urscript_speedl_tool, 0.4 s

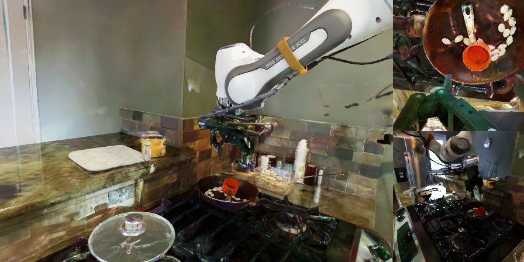R 129 222 720, 14 96 25, -88 0 48, 78. Camera 413, 1 18 98, 100 -6 0

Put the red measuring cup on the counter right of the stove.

speedl(in_tool([-0.007, 0.008, 0.003, 0.02, -0.02, 0.04]), a=5)
rq_move(29)
